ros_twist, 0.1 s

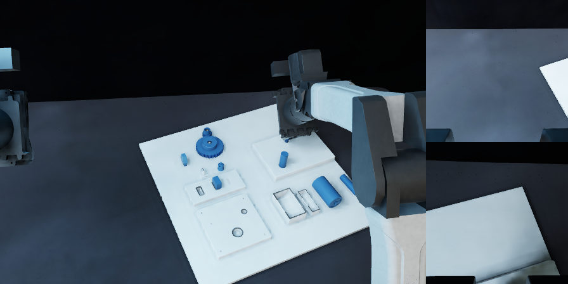R 527 -234 35, 63 2 -77, 3 -100 0, 9. L 340 244 227, 74 -3 -67, -3 -100 1, 23. Camera -119 3 709, 69 -8 -72, -10 -99 1

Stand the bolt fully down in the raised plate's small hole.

right_twist: {linear: {x: 0.021, y: 0.008, z: -0.004}, angular: {x: 0.00, y: 0.06, z: 0.09}}
right_gripper: {position: 0.000}
left_twist: {linear: {x: 0.000, y: 0.000, z: 0.000}, angular: {x: 0.00, y: 0.00, z: 0.00}}
left_gripper: {position: 0.023}
